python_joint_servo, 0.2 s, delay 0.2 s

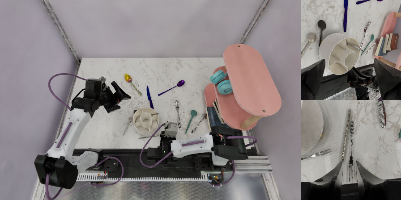R joints 86 96 49 -47 54 95, 129 -61 48, 80 -7 -60, -10 -99 -2, 24. L joints -10 64 56 -39 22 -47, 273 171 213, 56 -48 -68, 26 -68 69, 86. Camera -144 24 956, 50 1 -87, 0 -100 -1
right.servo_j([1.502, 1.678, 0.860, -0.815, 0.942, 1.658])
right.gripper.move(0.024)
left.servo_j([-0.169, 1.119, 0.984, -0.683, 0.379, -0.819])
left.gripper.move(0.086)

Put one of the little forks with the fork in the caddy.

right.servo_j([1.502, 1.675, 0.862, -0.828, 0.907, 1.655])
right.gripper.move(0.025)
